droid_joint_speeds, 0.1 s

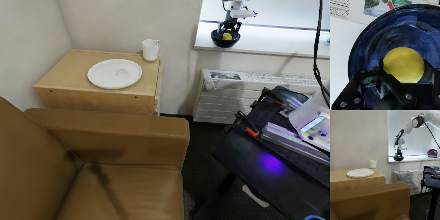R joints -16 53 -22 -81 19 127 -11, 600 -395 280, -5 -2 -100, 54 84 -4, 69. Camera 90 630 662, 50 -51 -70, -67 -74 6

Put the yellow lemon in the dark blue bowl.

[0.02, 0.00, -0.01, -0.01, -0.02, 0.00, 0.02, 0.68]
